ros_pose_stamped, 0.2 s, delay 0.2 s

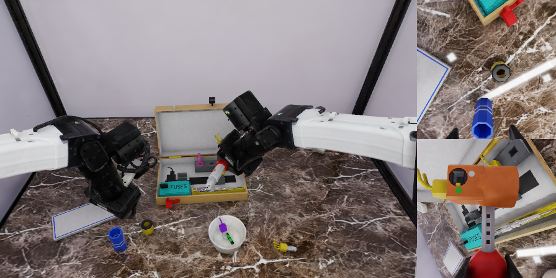R 351 -39 143, 42 41 -81, -45 -68 -58, 30. L 225 204 114, 14 -4 -99, -47 -88 -3, 49. Camera -169 -1 663, 76 0 -65, 0 -100 -1
right_pose: {position: {x: 0.3514, y: -0.0390, z: 0.1432}, orientation: {x: -0.904, y: 0.295, z: -0.146, w: 0.272}}
right_gripper: {position: 0.0299}
left_pose: {position: {x: 0.2255, y: 0.2044, z: 0.1140}, orientation: {x: 0.968, y: -0.240, z: 0.075, w: 0.002}}
left_gripper: {position: 0.0485}

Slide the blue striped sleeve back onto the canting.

right_pose: {position: {x: 0.3520, y: -0.0332, z: 0.1502}, orientation: {x: -0.903, y: 0.299, z: -0.142, w: 0.274}}
right_gripper: {position: 0.0174}
left_pose: {position: {x: 0.2006, y: 0.2248, z: 0.0976}, orientation: {x: 0.965, y: -0.260, z: 0.008, w: -0.002}}
